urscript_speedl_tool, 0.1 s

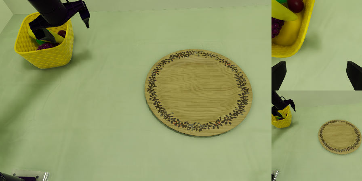R -234 361 459, -2 94 35, 93 -11 35, 100. Camera 511, -10 83 55, 99 11 0

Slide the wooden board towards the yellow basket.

speedl(in_tool([-0.103, 0.096, -0.001, -0.10, 0.01, 0.33]), a=5)
rq_move(4)
